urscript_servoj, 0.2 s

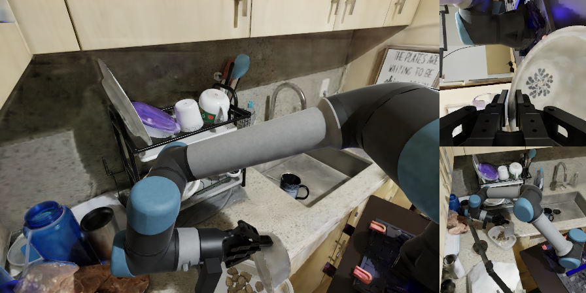R joints -132 -43 63 -36 -107 265, 277 398 200, -39 -88 -27, 11 24 -96, 8. Camera 103 652 632, 67 -52 -52, -62 -78 -1
servoj([-2.3019, -0.7485, 1.0960, -0.6291, -1.8759, 4.6329])
rq_move(231)

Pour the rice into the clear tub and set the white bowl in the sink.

servoj([-2.4345, -0.9684, 1.3537, -0.9297, -1.8281, 4.5581])
rq_move(255)
